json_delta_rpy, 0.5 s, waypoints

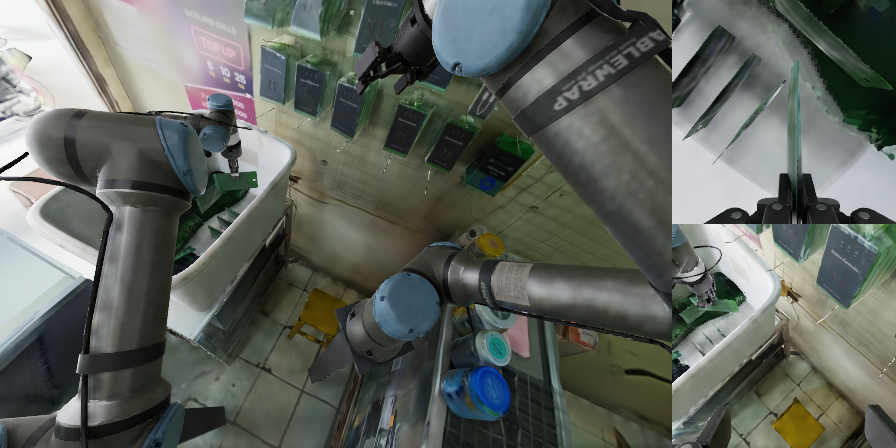R 370 -353 435, 48 3 -88, 2 -100 -2, 88. L 741 -69 -103, -1 0 -100, 100 -9 -1, 9. Camera -59 -40 663, 49 -36 -80, -37 -91 19

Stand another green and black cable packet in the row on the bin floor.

{"left": {"position": {"x": -10.8, "y": -26.7, "z": -45.4}, "rotation": {"roll": -0.2, "pitch": -0.3, "yaw": -17.4}, "grip": 0.00}}
